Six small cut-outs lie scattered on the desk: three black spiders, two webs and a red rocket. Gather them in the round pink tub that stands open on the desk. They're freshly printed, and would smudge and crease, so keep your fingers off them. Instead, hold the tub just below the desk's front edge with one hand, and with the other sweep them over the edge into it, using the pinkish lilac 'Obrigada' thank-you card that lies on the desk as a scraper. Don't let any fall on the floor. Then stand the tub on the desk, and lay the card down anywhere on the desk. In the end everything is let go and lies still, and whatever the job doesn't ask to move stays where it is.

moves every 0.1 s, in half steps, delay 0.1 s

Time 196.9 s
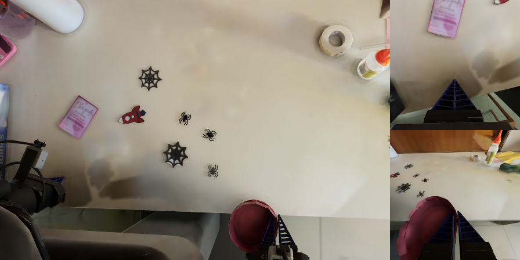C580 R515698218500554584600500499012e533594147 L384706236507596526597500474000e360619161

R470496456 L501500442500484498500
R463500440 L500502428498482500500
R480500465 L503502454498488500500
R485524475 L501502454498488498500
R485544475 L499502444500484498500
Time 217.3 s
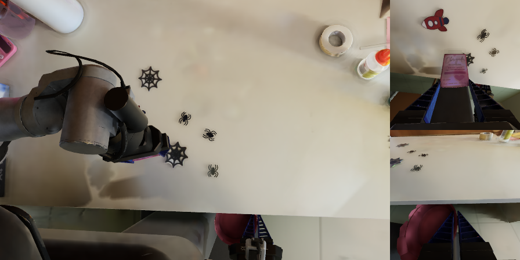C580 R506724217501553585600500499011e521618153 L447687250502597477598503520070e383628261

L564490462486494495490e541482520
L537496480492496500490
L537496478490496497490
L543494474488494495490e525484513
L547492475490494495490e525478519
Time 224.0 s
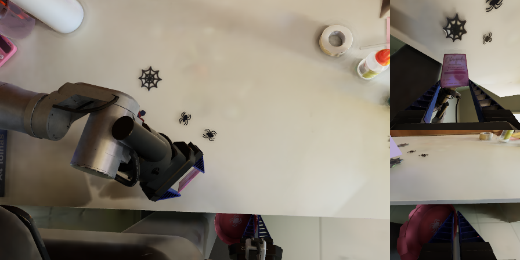C580 R506724217501553585600500499011e521618153 L470684238525592471572502570070e386615270

L491498510
L493498510504500502490
L493500510
L496500508
L496500506
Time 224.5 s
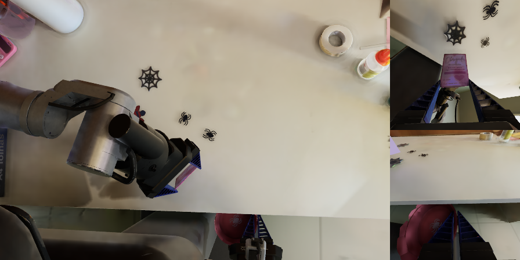C580 R506724217501553585600500499011e521618153 L468684240524593473571502570070e385614271

hold
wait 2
R508500500 L485502515
R514500503 L472506529
R512500503 L462512542
R506500504 L453514547502498500490
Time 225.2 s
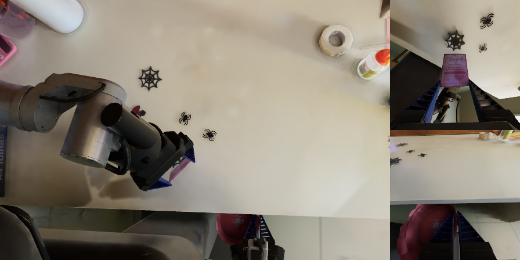C580 R507724216501554584600500499011e521618153 L464685244524593473572502569070e381613271

L462512542
L462512538
L455516546
L462516540
L474518529
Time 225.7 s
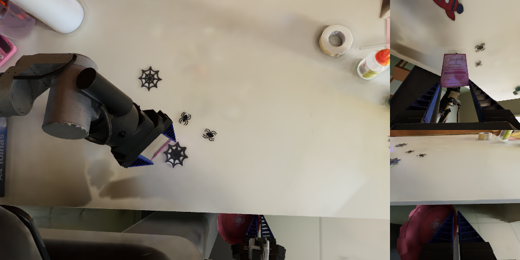C580 R508724217501553585600500499011e522618153 L452688256524594474572501570070e371611269

L477520525e487512489
L487518511
L502514496
L515506483
L519504477
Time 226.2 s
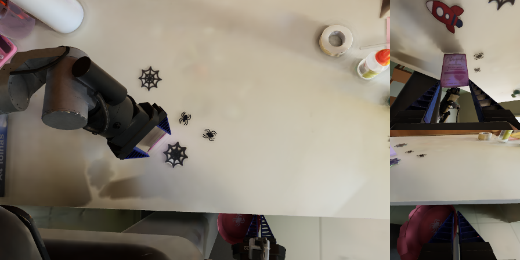C580 R508724217501553585600500499011e522618153 L451692258524594475571501571070e370613268

L528502468
L532500464
L541500454498502498490
L545500448496502496490
L549500445492502496490
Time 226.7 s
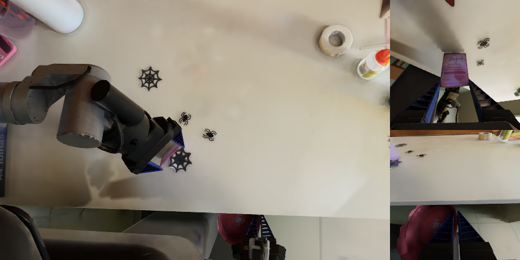C580 R508724217501553585600500499011e522618153 L461691248526593473571501570070e376617267

L545500448492502496490
L530502468496502496490e521526487
L524502471496502496490e515524487
L526500471
L526500473496500498490
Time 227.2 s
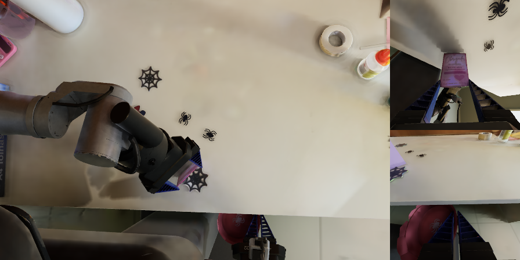C580 R508724217501553585600500499011e522618153 L470691238529590469572501569070e382622266

L519504477
L511504487498500498490
L509502488
L509502488498500500490
L509502486
